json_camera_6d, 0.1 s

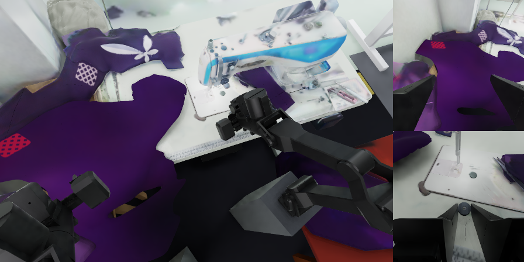R 125 -59 782, -35 -28 89, 86 -48 18, 18. L -281 124 464, -47 -34 82, 79 -57 22, 86. Camera 755, 0 -37 -93
{"right": {"position": [0.125, -0.059, 0.782], "rotation": [-0.380, -0.829, -0.409, 0.856, -0.483, 0.183], "gripper": 0.018}, "left": {"position": [-0.281, 0.124, 0.464], "rotation": [-0.386, -0.751, -0.536, 0.794, -0.566, 0.220], "gripper": 0.086}}

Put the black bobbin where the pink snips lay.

{"right": {"position": [0.086, -0.041, 0.788], "rotation": [-0.397, -0.809, -0.434, 0.832, -0.517, 0.202], "gripper": 0.013}, "left": {"position": [-0.281, 0.124, 0.464], "rotation": [-0.385, -0.751, -0.536, 0.795, -0.565, 0.220], "gripper": 0.086}}
